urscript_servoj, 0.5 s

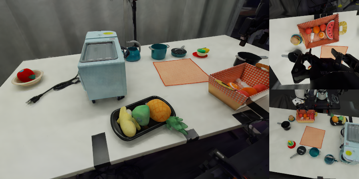R joints -19 5 -13 -132 2 137 -19, 445 -274 221, 0 0 -100, 24 97 0, 87. Camera 139 386 437, 72 -30 -63, -40 -91 -3
servoj([-0.3263, 0.0883, -0.2257, -2.2976, 0.0370, 2.3902, -0.3307])
rq_move(4)

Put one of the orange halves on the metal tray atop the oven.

servoj([-0.3398, 0.2312, -0.2136, -2.3233, 0.1814, 2.4680, -0.3905])
rq_move(55)
